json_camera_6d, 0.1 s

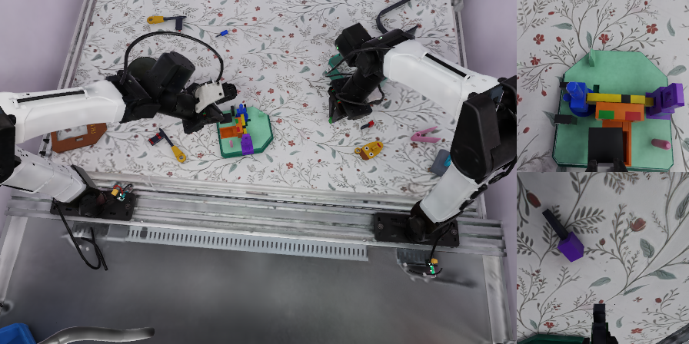R 191 -139 856, -24 39 89, 37 89 -29, 10. L -98 -136 837, 64 9 77, 22 93 -29, 10. Camera 854, 1 -31 -95
{"right": {"position": [0.191, -0.139, 0.856], "rotation": [0.900, -0.257, 0.353, 0.366, 0.885, -0.287], "gripper": 0.010}, "left": {"position": [-0.098, -0.136, 0.837], "rotation": [0.738, -0.355, -0.574, 0.222, 0.931, -0.291], "gripper": 0.010}}

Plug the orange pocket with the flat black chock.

{"right": {"position": [0.152, -0.138, 0.870], "rotation": [0.881, -0.292, 0.372, 0.405, 0.872, -0.276], "gripper": 0.000}, "left": {"position": [-0.107, -0.121, 0.849], "rotation": [0.703, -0.327, -0.631, 0.172, 0.940, -0.296], "gripper": 0.000}}
